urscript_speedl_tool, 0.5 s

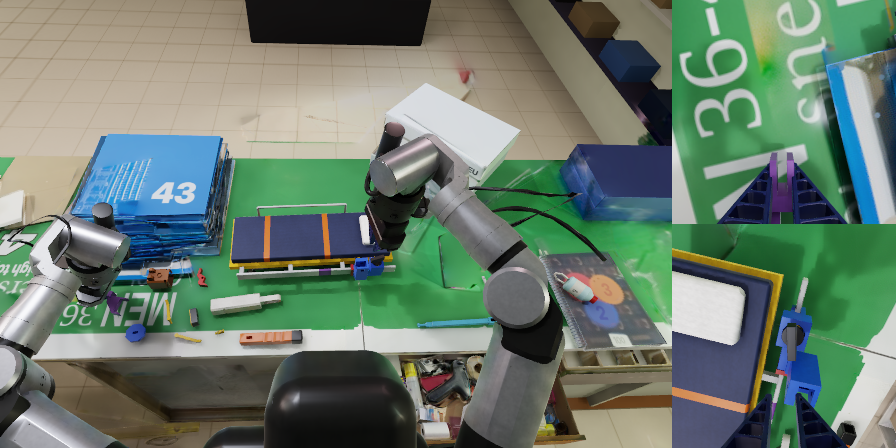R 118 735 481, -2 99 11, 31 11 -94, 19. L -524 882 419, -36 93 8, 18 -1 98, 14. Camera 922, 3 81 59, 100 -4 0

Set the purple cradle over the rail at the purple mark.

speedl(in_tool([-0.147, -0.017, -0.124, 0.48, 0.06, -1.09]), a=5) # right
rq_move(197) # right
speedl(in_tool([-0.167, 0.041, -0.172, -0.02, -0.59, -0.14]), a=5) # left
rq_move(255) # left
